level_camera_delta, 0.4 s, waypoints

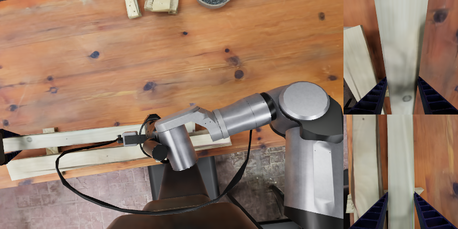R -105 712 -79, -43 90 -4, -11 0 99, 49. L -601 715 -129, 1 100 1, -11 0 99, 57. Camera 791, -3 100 -3, 100 3 0

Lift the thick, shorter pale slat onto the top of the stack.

R553488467501497500458 L555490452500497501459
